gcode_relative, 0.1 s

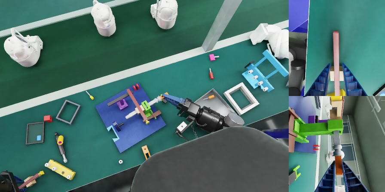R 370 -146 112, 74 68 1, -1 0 100, 14. L 228 502 29, -4 4 -100, 97 26 -2, 27. Camera 144 23 878, 31 -11 -94, -33 -95 0

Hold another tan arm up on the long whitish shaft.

T1 G91 G1 X0.0 Y0.0 Z0.0 A0.0 B0.0 C0.0 S0.0
T2 G91 G1 X0.2 Y-0.1 Z-1.9 A0.0 B0.0 C0.0 S28.3
